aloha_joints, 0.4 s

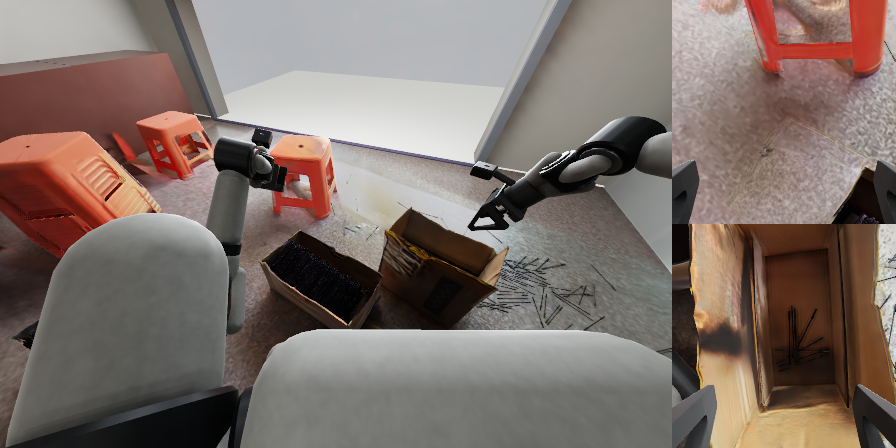R joints -45 89 -42 -122 53 47 -39, 447 -292 405, 22 35 -91, 72 -69 -9, 69. L joints -11 19 6 -130 11 88 -2, 596 273 429, 74 11 -66, -4 -98 -21, 89. Torso joints 52. Base. Camera 63 60 774, 71 1 -71, 0 -100 0
[-0.192, 0.336, 0.102, -2.275, 0.183, 1.531, -0.040, 0.99, -0.780, 1.559, -0.731, -2.130, 0.923, 0.821, -0.676, 0.77, 0.052, 0.000, 0.000, 0.000]

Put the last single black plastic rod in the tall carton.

done
